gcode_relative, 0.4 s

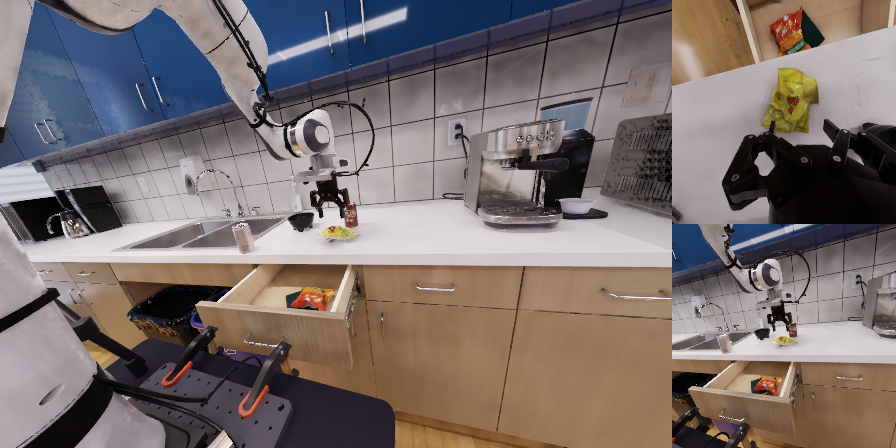R 634 -92 270, -1 0 -100, 17 99 0, 84. Camera -11 -343 464, 89 33 -30, 30 -94 -14

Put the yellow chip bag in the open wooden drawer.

G91 G1 X0.0 Y0.1 Z-0.3 A0.0 B0.0 C0.0 S85.0
